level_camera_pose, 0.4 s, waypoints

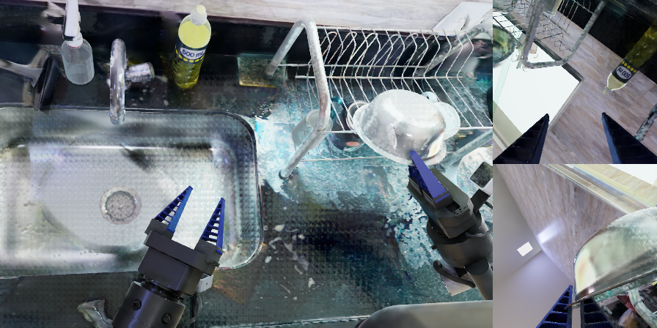R 397 591 249, -65 -57 51, -5 69 72, 10. L 109 729 200, 41 -12 91, -75 52 41, 61. Camera 1031, 22 92 33, 97 -23 0
R599648312435443551495569572010 L527682300541488591425552541061

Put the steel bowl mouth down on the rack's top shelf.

R607662327436444552508562578000 L527682300541488591425552541062
